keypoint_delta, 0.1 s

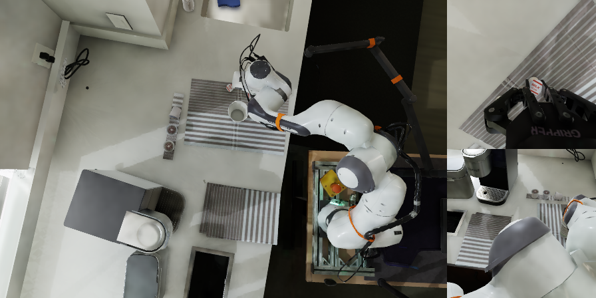R 120 1403 351, -1 100 0, 57 1 -82, 29. Camera 1429, 0 100 8, 100 0 0

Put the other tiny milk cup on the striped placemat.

R499501500503501495498500503
